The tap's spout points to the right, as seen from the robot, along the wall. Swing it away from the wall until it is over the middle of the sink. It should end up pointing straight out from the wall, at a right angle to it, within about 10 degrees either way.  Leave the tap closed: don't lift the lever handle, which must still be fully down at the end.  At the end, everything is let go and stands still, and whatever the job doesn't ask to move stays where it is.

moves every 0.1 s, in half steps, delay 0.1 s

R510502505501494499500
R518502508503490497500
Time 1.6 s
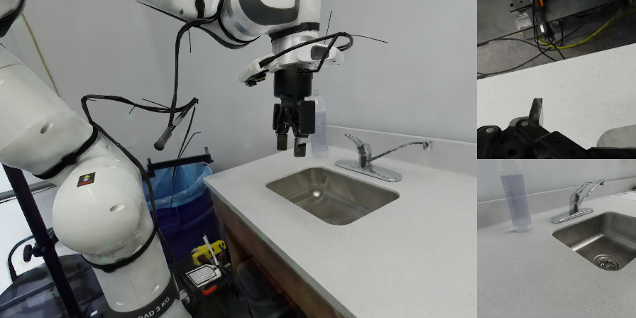C519 R519547371481597485478511597088e424456333

R544504519506476495500
R567506529507464493500
R585508534509454492500
R599508537508450490500
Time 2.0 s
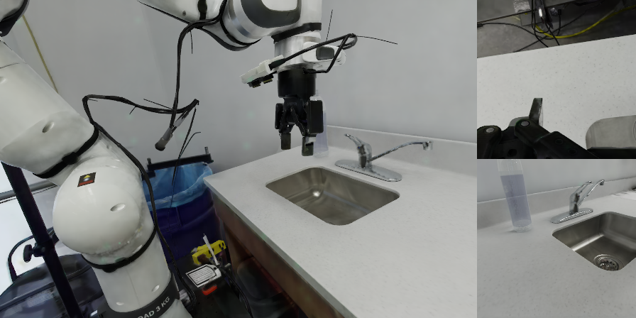C519 R524547374486598487468508594088e426455334

R578504526503462494500
R581504526503462494500
R588502531505458493500
R574498525505466493500
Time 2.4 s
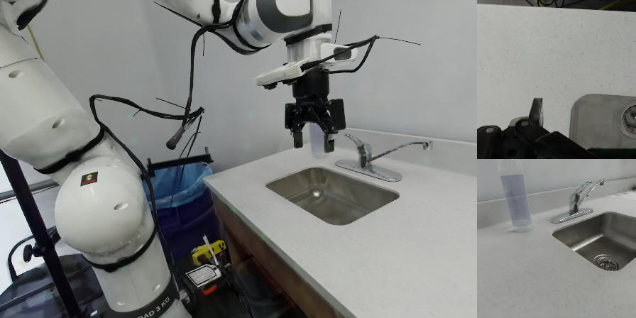C519 R534549378492599489449506586088e433454336

R580500525505462493500
R586502530506458492500
R573500523505466493500
R578502526505462493500
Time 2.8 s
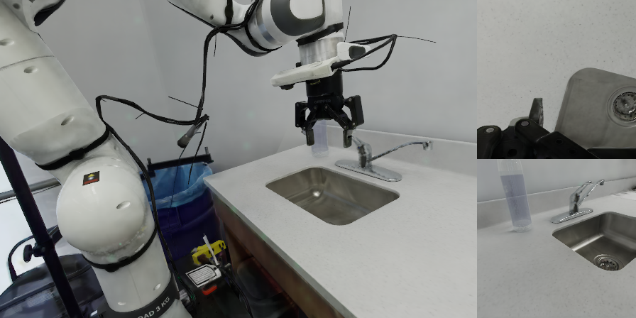C519 R544550382498600492434505575088e440454338

R588502531506458492500
R572500526505466493500
R579502531507462493500
R586502535509458492500
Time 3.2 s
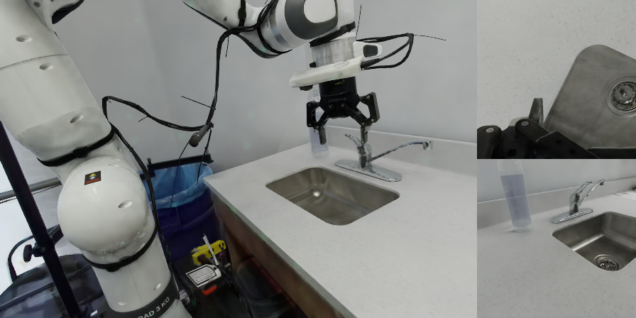C519 R554551386503600495422506562088e446454341

R571500533507466493500
R576502536509464495500
R583502544512458495500
R569500537510466496500
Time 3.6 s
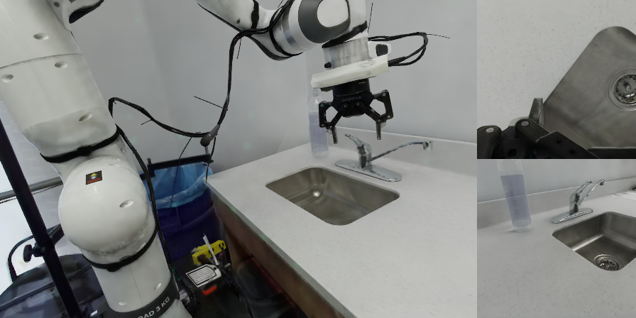C519 R563552389508600498412508547088e452455344

R579502539510464493500
R586504544512460492500
R571502536510468493500
R578502538510464493500
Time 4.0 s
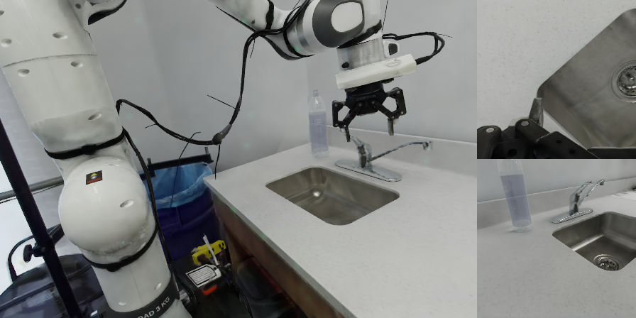C519 R573553394511599504405509530088e458456347

R587502542510458493500
R573500536510466493500
R582502536510464493500
R590504540512460492500
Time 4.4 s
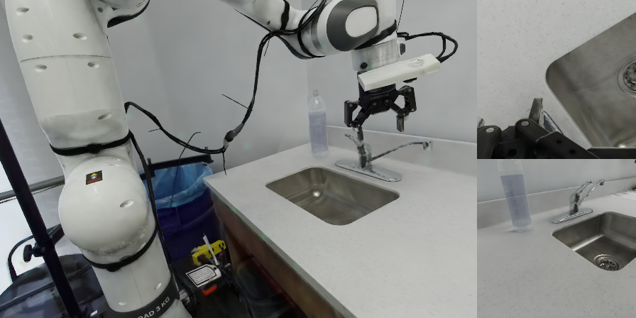C519 R581554398512599510401511512088e465459350

R576500530510468493500
R586500532512464492500
R592502538512458492500
R578500535510468493500
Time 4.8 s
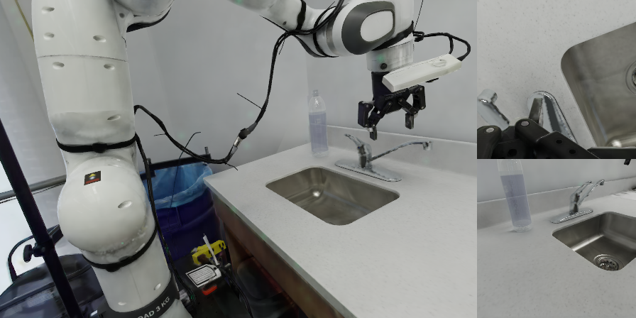C519 R591555402513598516401514495088e472462353

R583502538512464492500
R583502541512462492500
R573498536512466495500
R571498533510468496500
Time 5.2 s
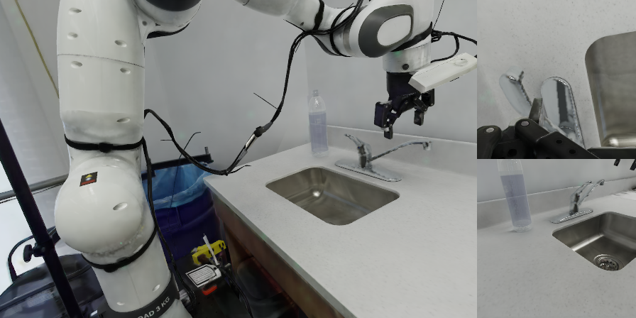C519 R601556406514596522404519478088e480466356

R564498531510470496500
R557496530509472498500
R545494526510478499500
R540494523508480500500
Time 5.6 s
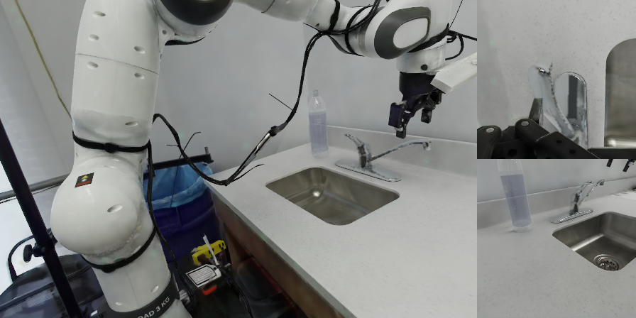C519 R608557409514596526409522466088e487471357

R534492523508484500500
R532492520508484500500
R529492520508486500500
R526492517508488500500
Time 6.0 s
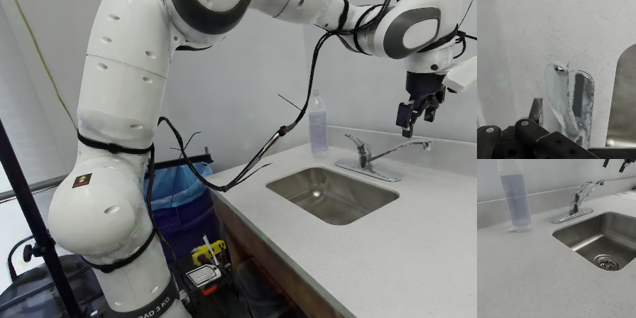C519 R612558411513595528412524460088e491474358

R525492515508488500500
R523492517508488500500
R519490515507490502500
R514490512507492502500
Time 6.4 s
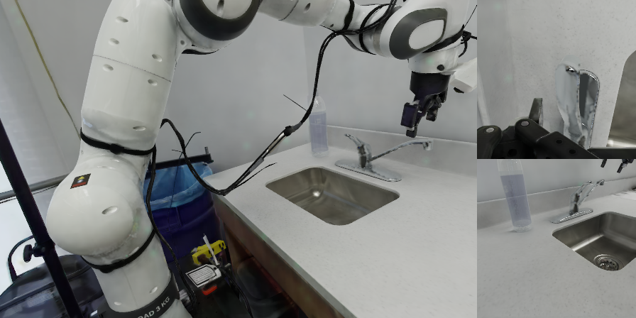C519 R615558412512595530414525456088e494477358

R509490510506494503500
R508490509506496503500
R507490510504496502500
R505490509506496500500
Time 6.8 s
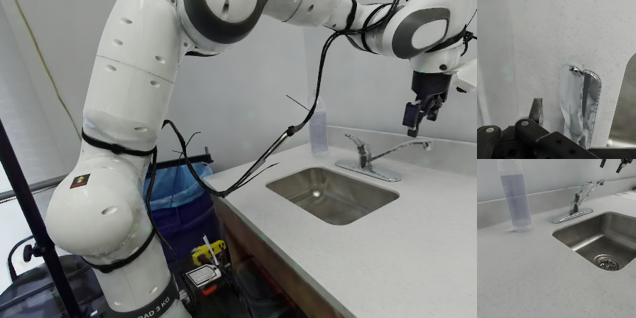C519 R616558412512595530414525455088e495477358

R505492506
R503494503
hold
hold
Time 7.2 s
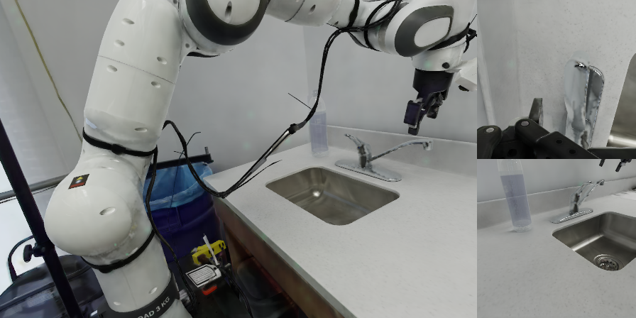C519 R616557413511594533415526454088e495478358

hold
hold
hold
hold
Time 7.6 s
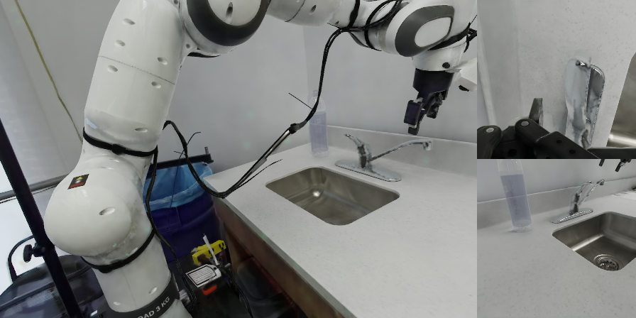C519 R616557414511594533415526454088e496478358

hold
R505516506500502500491
R511530515500504500491
R519552524501506501483
R527568532501508501491
R529572535501508499482
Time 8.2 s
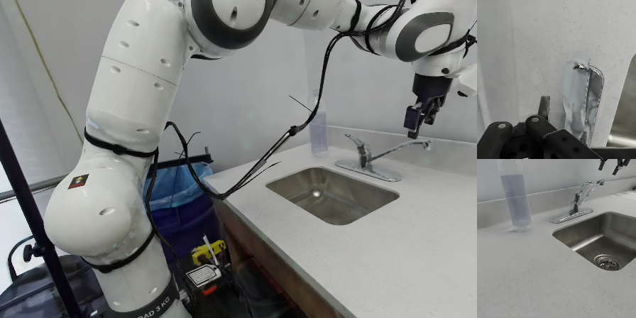C519 R617562415509594533415524454069e498481358

R531568534500510497490
R527552530500508497481
R522534524500508497490
R512516516500510497478
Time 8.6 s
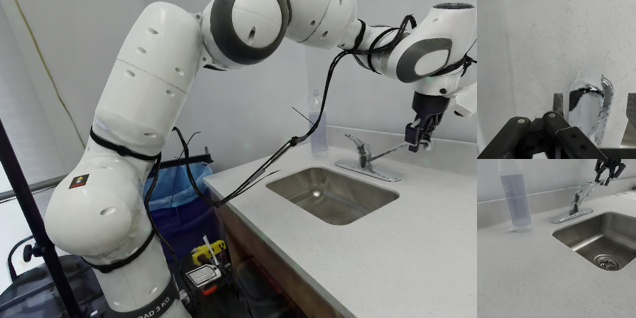C519 R619571418509594533414524455053e501485360

R505506509502512496486
R490498501503520497488
R472498493504528499500
R446498485504538502500
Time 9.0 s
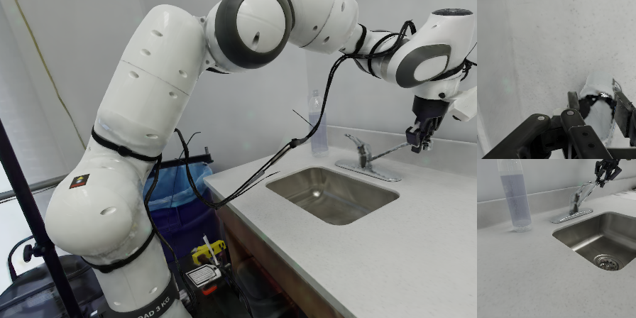C519 R620573420511593535412525460034e501486361

R423494478506546503500
R401492474505550509500
R385492472505554509500
R379492475504556510500
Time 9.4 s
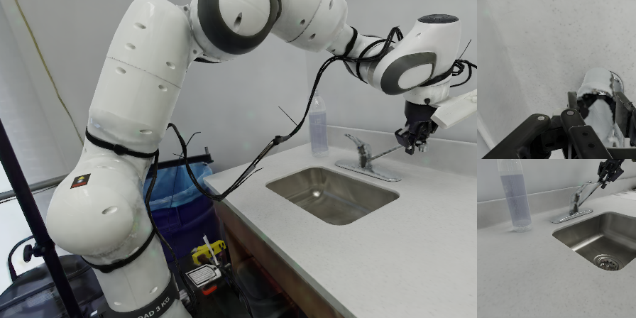C519 R615573419516592536405524480034e496480360

R376492477504556510500
R376492483505558512500
R377494487505558512500
R380494493505558512500
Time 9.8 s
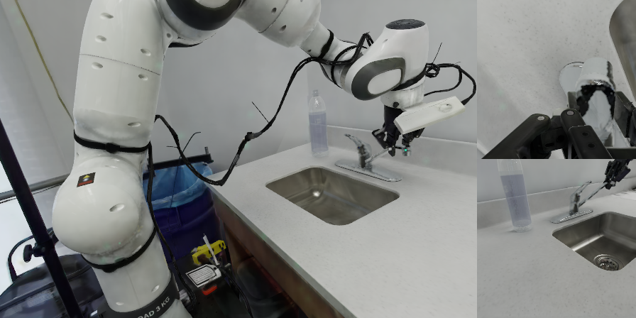C519 R603573419520592535402519507034e486471359

R383494499504556513500
R386496506502556511500
R391496508501556510500
R397496512499554511500
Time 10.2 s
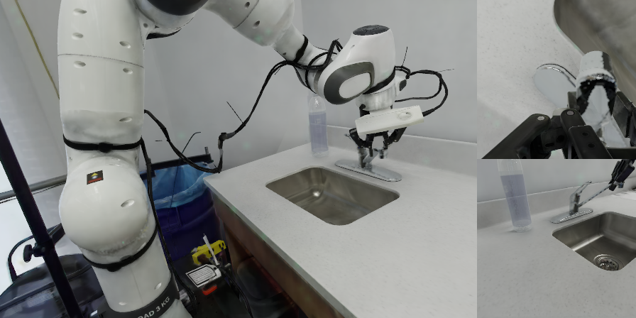C519 R590572421522592532407511535034e477465359

R400496515499554511500
R406496521498554510500
R411496524497554508500
R416496530497554508500
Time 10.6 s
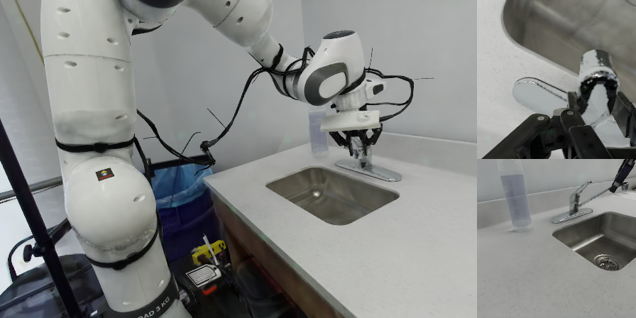C519 R578572427523594526419504558034e470462359

R422496533497554508500
R440496520497540506500
R447496519497534506500
R453498513497530506500
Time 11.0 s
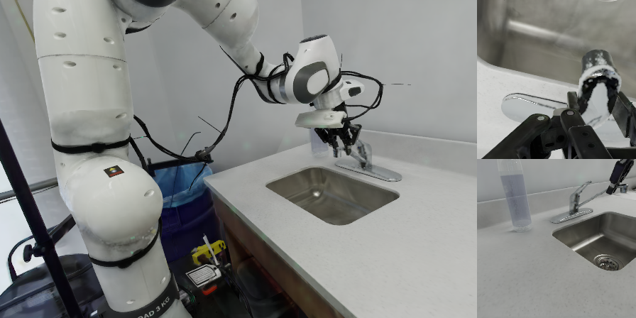C519 R570572434524595520435501576034e467461360

R457498512495530507500
R463496510496524504500
R467494508494520503500
R473494509494518503500
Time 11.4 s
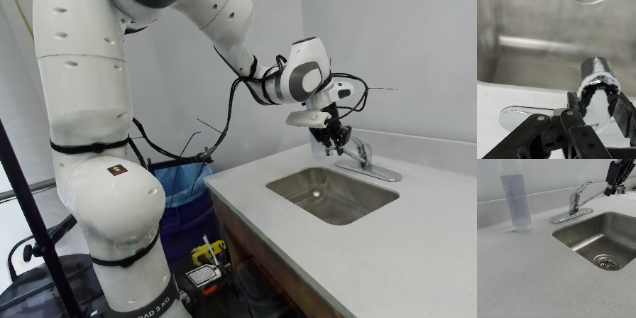C519 R566572437524596517446499584034e466461361

R474494507494516503500
R478494509494514503500
R481494506496512501500
R484496506494512500500
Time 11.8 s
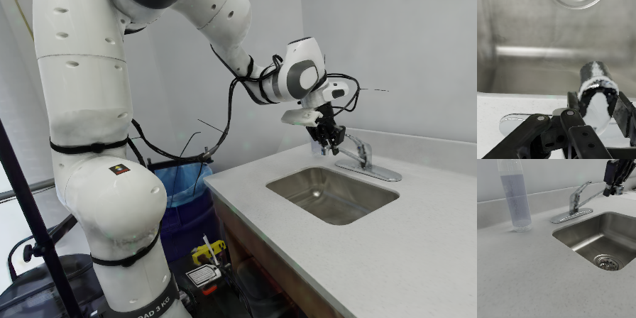C519 R564572439522596515452498588034e466461362

R485496508494512500500
R488498505494508500500
R491498502496506498500
R494498500494504497500
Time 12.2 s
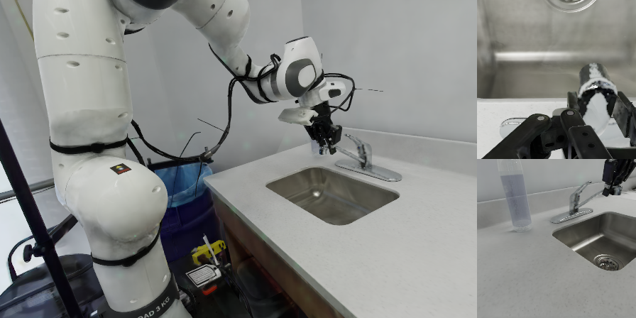C519 R562571440522597513456497590034e465461362

R496500498494502497500
R496500498
R496500498
R496500498
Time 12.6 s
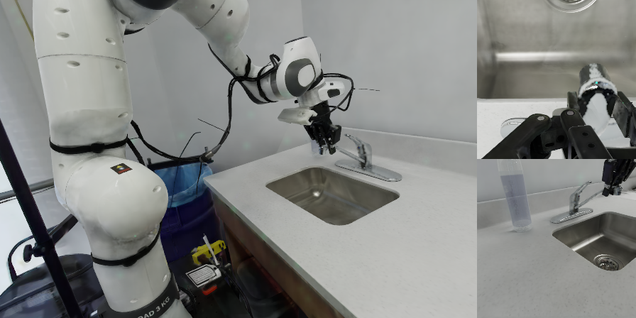C519 R562571441522597512457499590034e465461362

hold
hold
hold
hold
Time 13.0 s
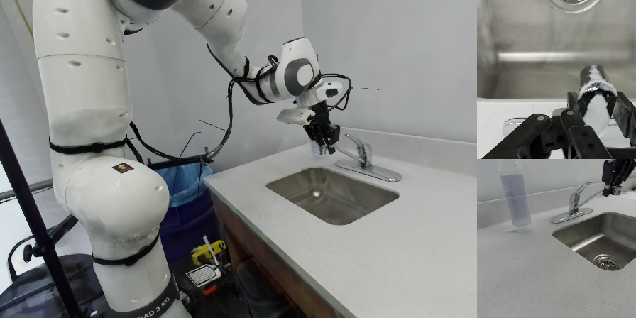C519 R562571441523597511457500590034e465461363

hold
R499496499500500500540
R499494499500500500540
R497480497500500500540
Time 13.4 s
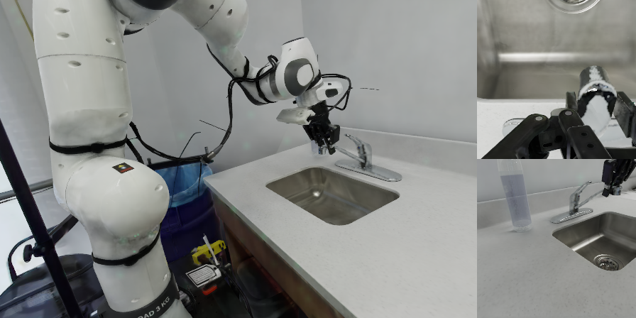C519 R562571441523597511457500590042e465461363

R495468494500500500540
R490442492500500500532
R485420489500500500522
R481408488501500499513
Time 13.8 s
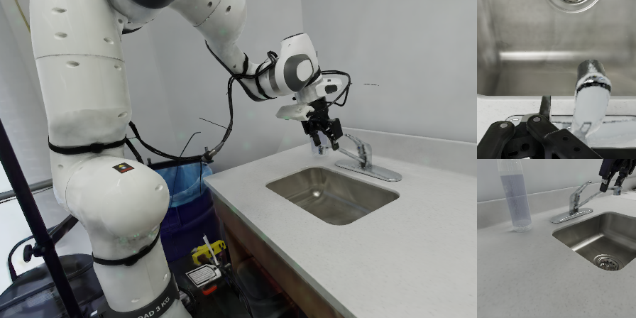C519 R561568441523597510457501590080e464460361

R479406486
R479424486
R484444488
R488470492
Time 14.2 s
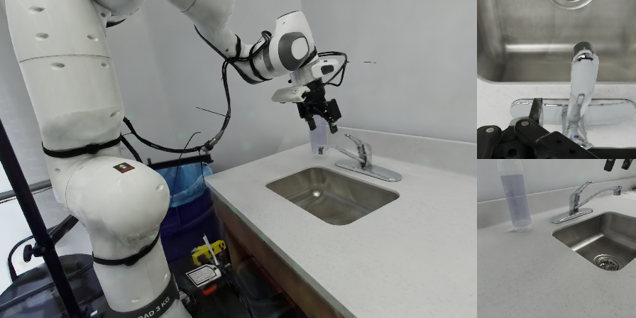C519 R559555440523597511458500591088e459458357

R492486494
R494496497
R496498498
R496498498
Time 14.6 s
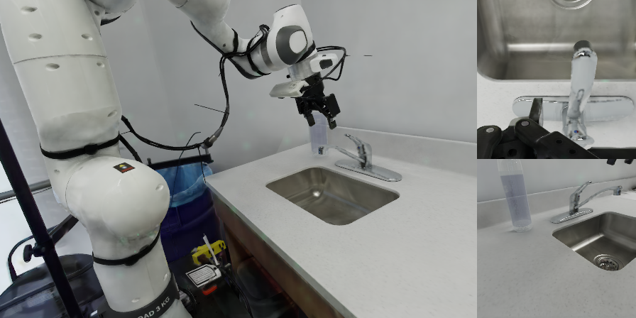C519 R559552439523597511458500591088e458457355

R496498498
R496498498
R496498498
R497498497
R497498497
R499500496
R499500496
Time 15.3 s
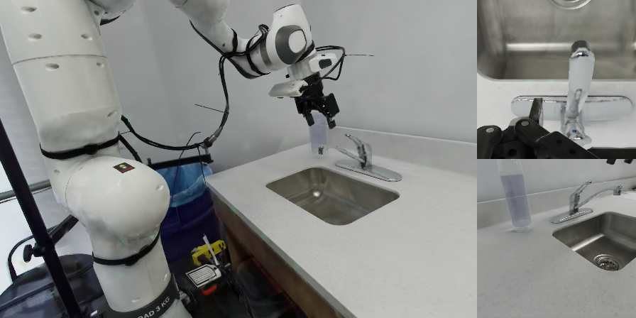C519 R558552439523597511457500590088e458457355

R499502496
R499502496
hold
hold
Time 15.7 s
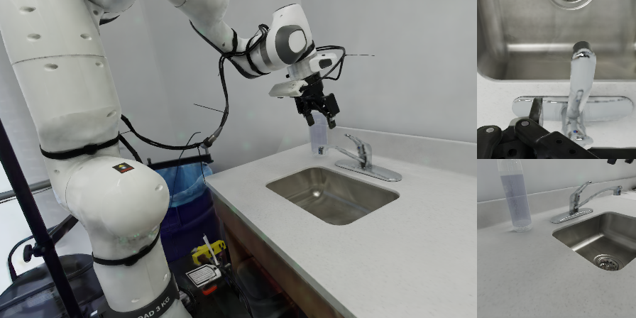C519 R558552439523597511457500590088e458457355

hold
hold
hold
hold
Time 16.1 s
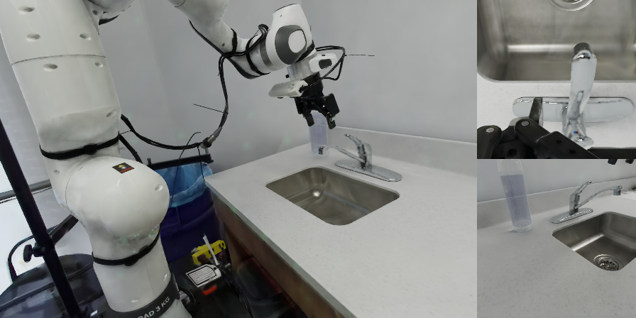C519 R558552439523597511457500590088e457457354

hold
hold
hold
hold
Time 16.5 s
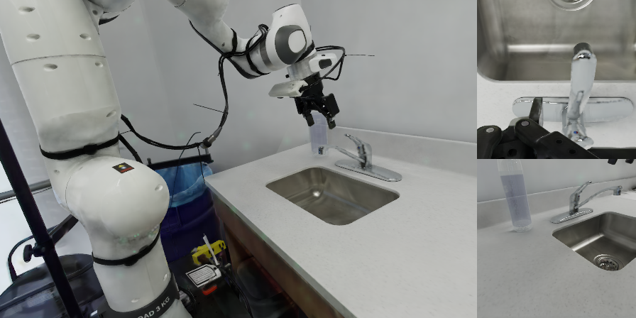C519 R558552439523597511457500590088e457457354

hold
hold
hold
hold
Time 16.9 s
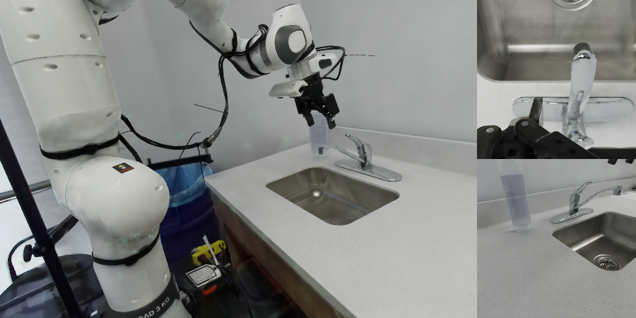C519 R558552439523597511457500590088e457457354

done
